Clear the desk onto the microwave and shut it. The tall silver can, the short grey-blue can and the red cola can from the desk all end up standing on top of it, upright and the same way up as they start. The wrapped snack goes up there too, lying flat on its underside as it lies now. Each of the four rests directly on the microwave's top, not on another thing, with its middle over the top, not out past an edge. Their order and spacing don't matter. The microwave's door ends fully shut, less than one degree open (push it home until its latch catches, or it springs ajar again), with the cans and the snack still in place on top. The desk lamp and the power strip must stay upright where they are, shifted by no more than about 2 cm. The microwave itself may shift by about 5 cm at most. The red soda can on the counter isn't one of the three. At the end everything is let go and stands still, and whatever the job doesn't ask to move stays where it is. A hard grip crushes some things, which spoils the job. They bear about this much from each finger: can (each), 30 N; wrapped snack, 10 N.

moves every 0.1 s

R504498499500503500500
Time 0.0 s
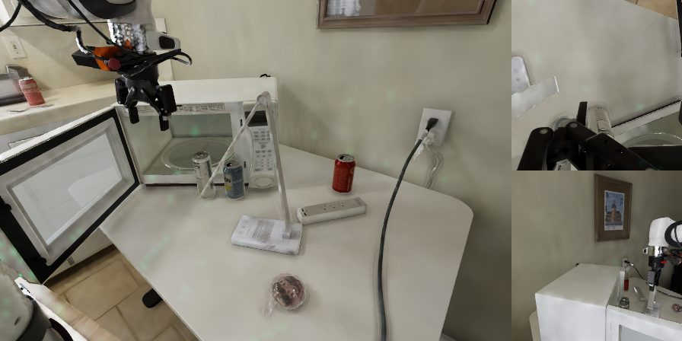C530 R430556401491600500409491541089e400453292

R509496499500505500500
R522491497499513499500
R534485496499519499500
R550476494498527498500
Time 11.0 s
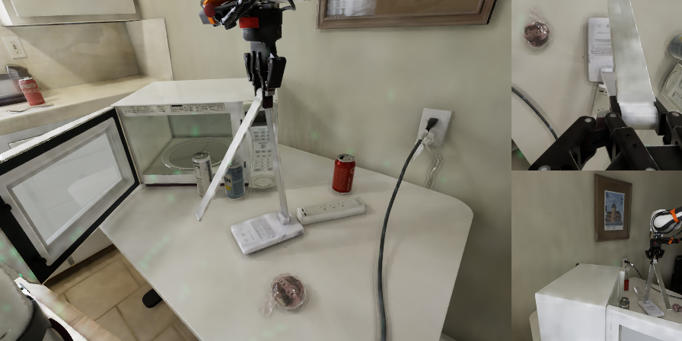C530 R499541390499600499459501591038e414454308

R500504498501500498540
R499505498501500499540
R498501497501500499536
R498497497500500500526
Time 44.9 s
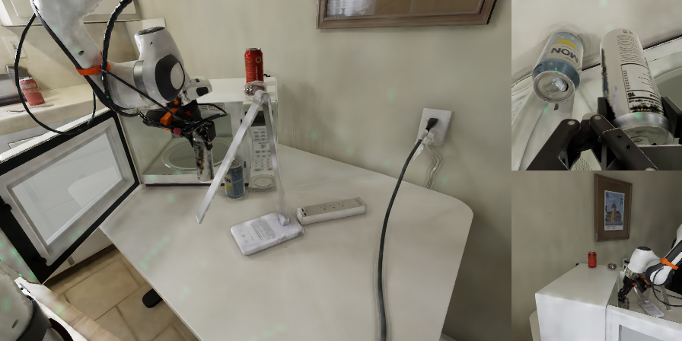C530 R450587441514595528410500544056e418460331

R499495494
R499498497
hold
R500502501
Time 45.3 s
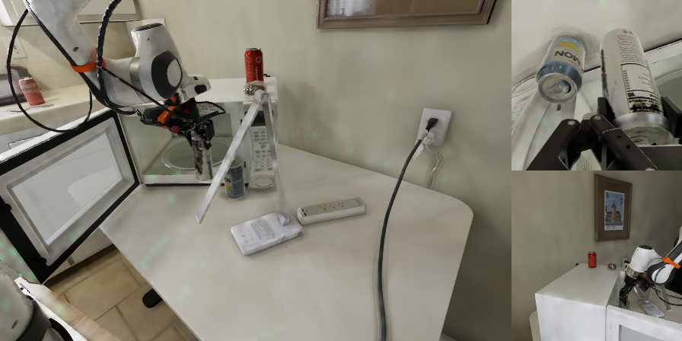C530 R450586439514595528410501543056e417459329

R501502502
R501502503
R501501503
R501501503
R501501503
R501501503
R501501503
R501501503
R501501503
R501501503
R501501503
R501500503
R501500502
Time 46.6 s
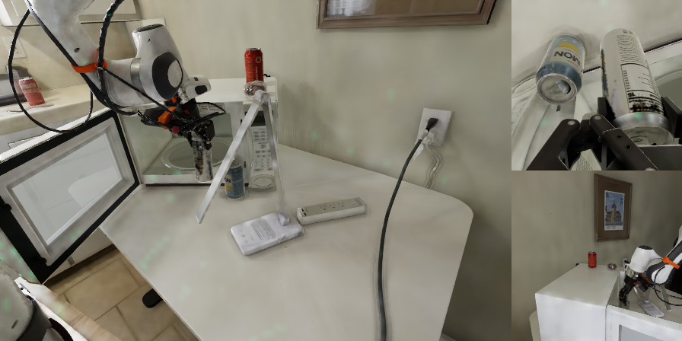C530 R450586440514595528410500544056e418460330

hold
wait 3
R500494499
R500487498
R502469496501502500500
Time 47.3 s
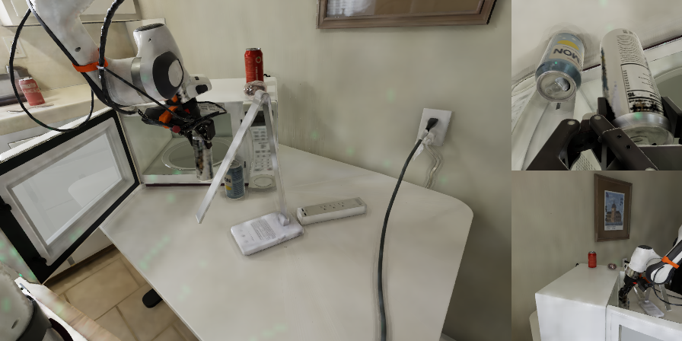C530 R450585441514595528410500544056e417459329

R504452493500503500500
R506429488499504499500
R506413484499503499500
R506403483
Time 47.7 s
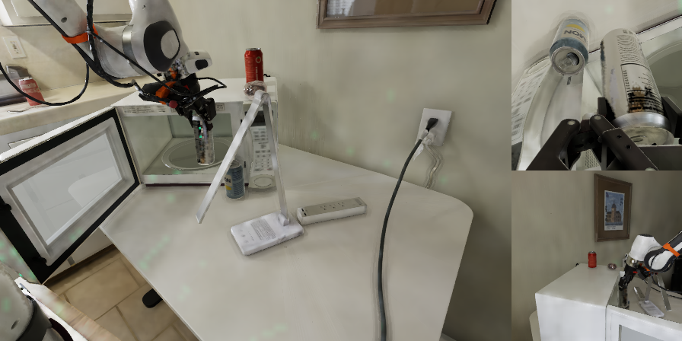C530 R453567441515595529412499547056e413456321

R505401481
R505403484
R506406488
R507419499498498500500
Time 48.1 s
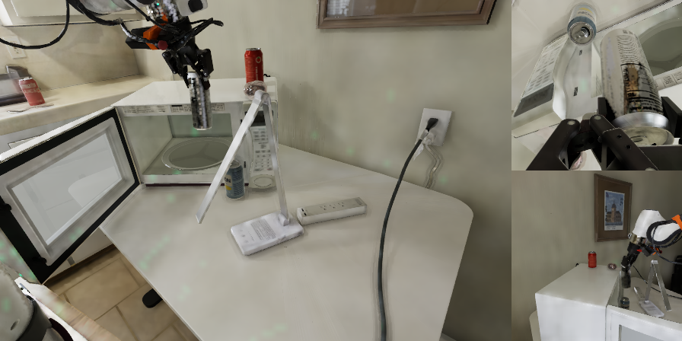C530 R456537438516594529412500548056e407453309

R507430508498497500500
R508448524498496501500
R509462537498496501500
R510479556498496501500
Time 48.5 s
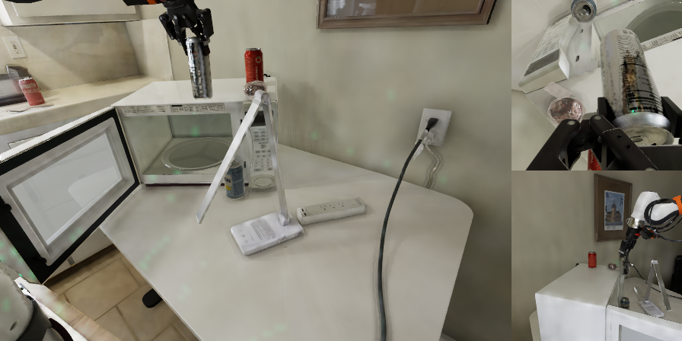C530 R458519443515594530410500545056e408454311

R512492572497495501500
R513508572497495501500
R514519568497496500500
R512525550497497500500
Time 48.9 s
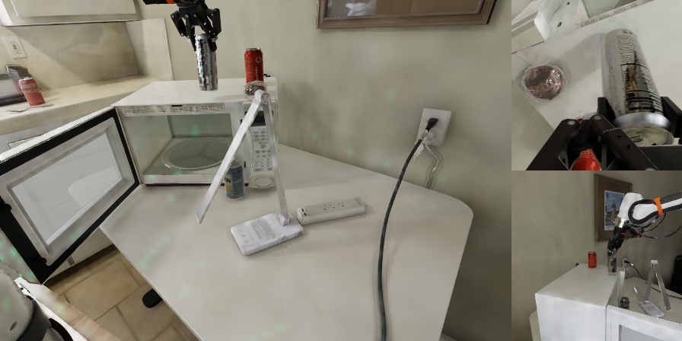C530 R460521462512594531409498540056e416458326

R509525535497498499500
R505517520
R503510511
R500507504
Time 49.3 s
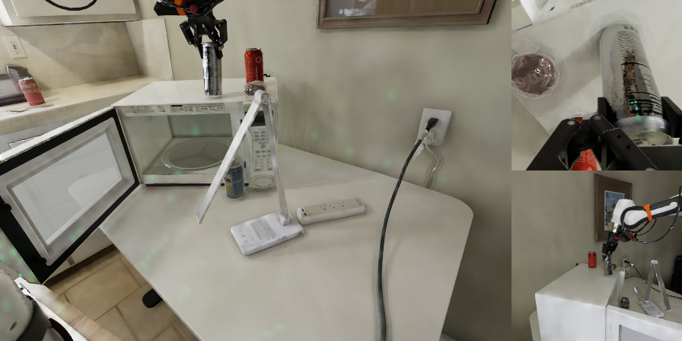C530 R462525469511595530408498539056e420462334

R499507501
R499507500498500498532
R499507500498500498532
R498501499498500498529
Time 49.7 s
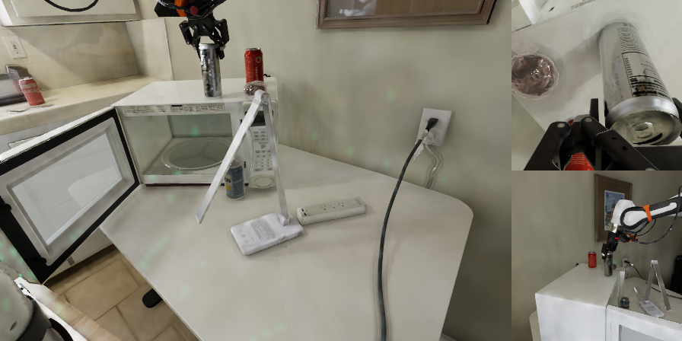C530 R462526469511595530408499539074e420462334

R498493497499500498519
R495479491500501498509
R494468486
R492470479501502497500
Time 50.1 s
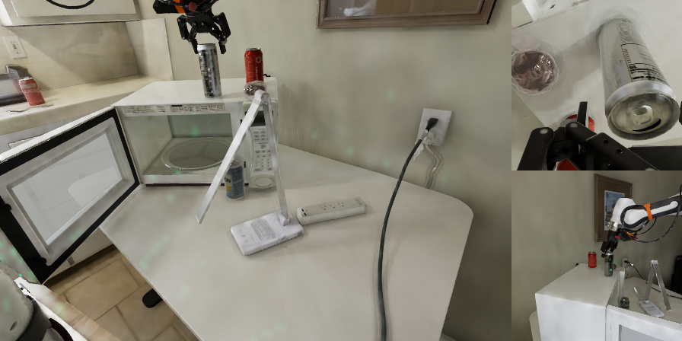C530 R462523469512594531408499539088e419461333

R490477474501502497500
R488499469503503496500
R487521465504504496500
R485545458507504495500
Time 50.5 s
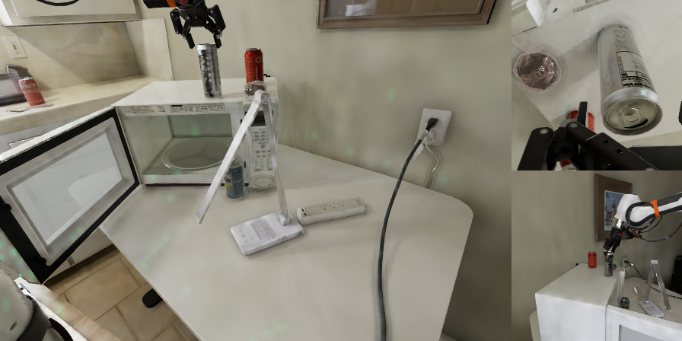C530 R459521464515593534408500539088e416458327

R485561451509503495500
R490569442510503497500
R496571436510502498500
R507570435510502500500
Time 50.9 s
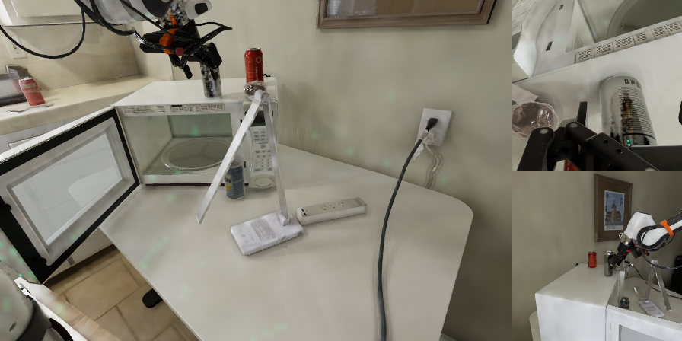C530 R457542454516589542408498540088e412455319

R516569438510501500500
R523570444508502499500
R527570451506503498500
R524571460501505498500
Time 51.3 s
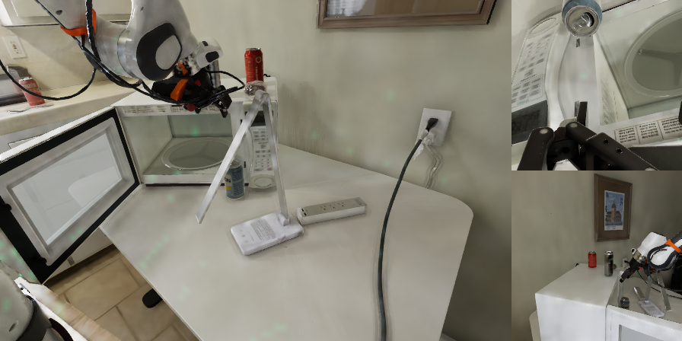C530 R463564440517586548409495541088e413455318

R522573468498506498500
R518565477496506498500
R514556484495506499500
R508540490496505499500
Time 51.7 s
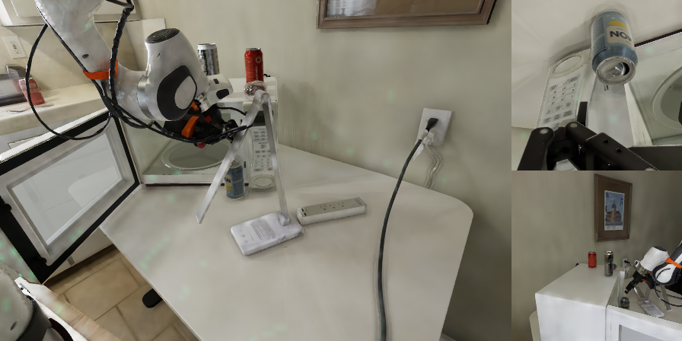C530 R469585432521589541411500545088e419458326

R503526496498504500500e499508521
R500511501500503500500
R499502504
R500497504
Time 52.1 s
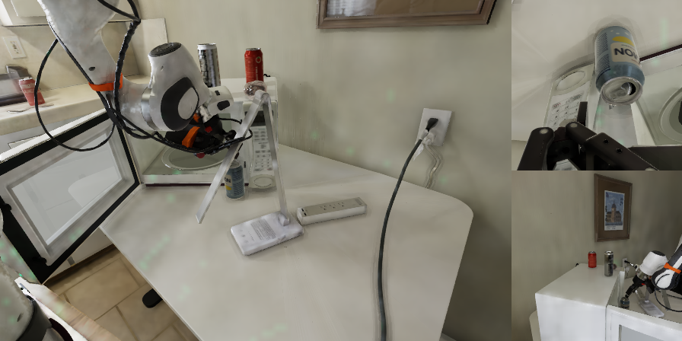C530 R469590431521590539412500548088e419460331

R502496502
R503497501
R502498500
hold
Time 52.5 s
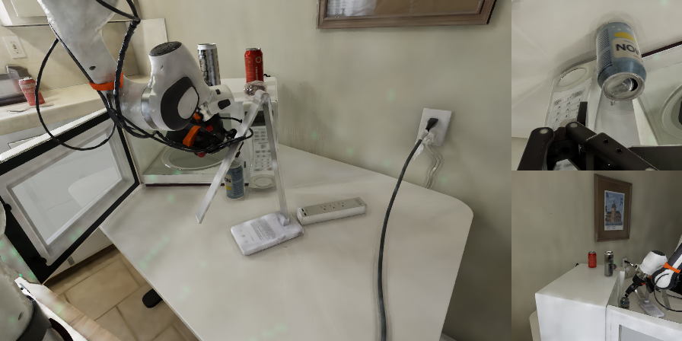C530 R470589431522589540412500548088e419460331

hold
hold
hold
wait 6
R500506501
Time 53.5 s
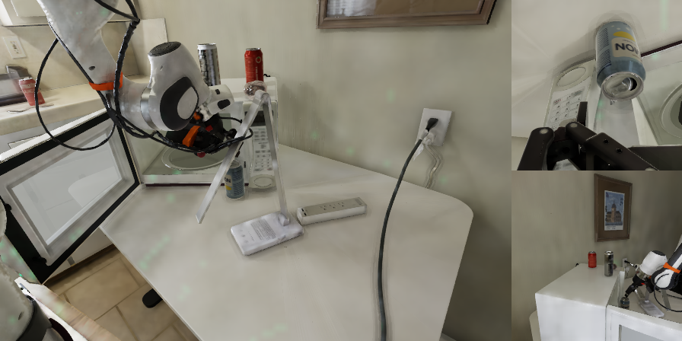C530 R470589431522589540412500548088e419461331

R501511503500501500500
R504526508
R507540514
R509547519
